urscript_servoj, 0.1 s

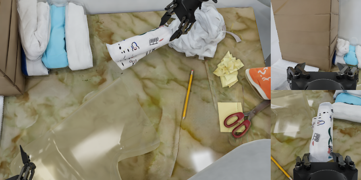R joints 35 32 -100 56 54 15 -70, 530 -373 141, 4 55 -83, 100 -9 -1, 61. L joints 97 -74 -34 -130 -10 18 1, 420 214 206, 96 -14 -25, -15 -99 -2, 89. Camera 119 -5 1056, 30 -18 -94, -52 -85 0
servoj([0.6079, 0.5524, -1.7474, 0.9784, 0.9455, 0.2589, -1.2163]) # right
rq_move(82) # right
servoj([1.6991, -1.2933, -0.5957, -2.2685, -0.1802, 0.3168, 0.0260]) # left
rq_move(0) # left

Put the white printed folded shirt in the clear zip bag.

servoj([0.5785, 0.5718, -1.7581, 0.9018, 0.9320, 0.3589, -1.3069]) # right
rq_move(197) # right
